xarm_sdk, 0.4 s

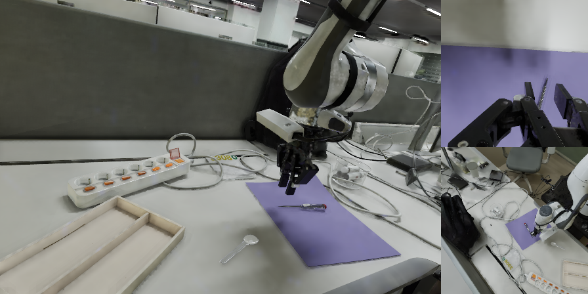R 471 -124 79, 1 0 -100, 99 -15 1, 31. Camera 75 327 366, 80 -49 -36, -45 -87 18
arm.set_servo_cartesian([470.9, -124.5, 78.8, 179.6, -0.2, 81.4])
arm.set_gripper_position(302)

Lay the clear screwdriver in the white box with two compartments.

arm.set_servo_cartesian([453.5, -223.8, 70.4, 180.2, -0.6, 78.3])
arm.set_gripper_position(348)
